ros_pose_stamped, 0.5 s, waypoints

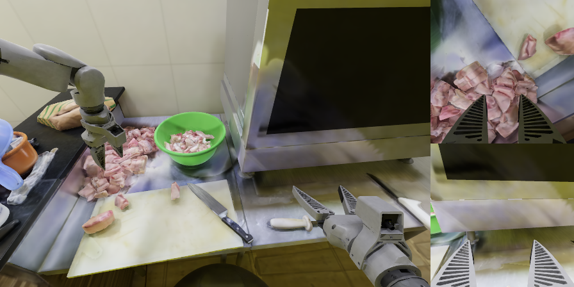R 345 -263 195, 93 -1 -37, -1 -100 2, 119. L 517 432 134, 6 20 -98, -89 46 4, 67. Base. Camera 59 27 625, 75 1 -66, 1 -100 0
right_pose: {position: {x: 0.3448, y: -0.2633, z: 0.1950}, orientation: {x: 0.827, y: 0.005, z: 0.562, w: 0.012}}
right_gripper: {position: 0.1191}
left_pose: {position: {x: 0.5174, y: 0.4324, z: 0.1344}, orientation: {x: -0.517, y: 0.850, z: 0.071, w: 0.076}}
left_gripper: {position: 0.0670}
base: {forward: 0.0000, left: 0.0000, turn_left: 0.000}

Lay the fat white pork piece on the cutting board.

right_pose: {position: {x: 0.3447, y: -0.2633, z: 0.1949}, orientation: {x: 0.827, y: 0.005, z: 0.563, w: 0.012}}
left_pose: {position: {x: 0.5200, y: 0.4391, z: 0.0882}, orientation: {x: -0.509, y: 0.854, z: 0.074, w: 0.078}}
left_gripper: {position: 0.0675}
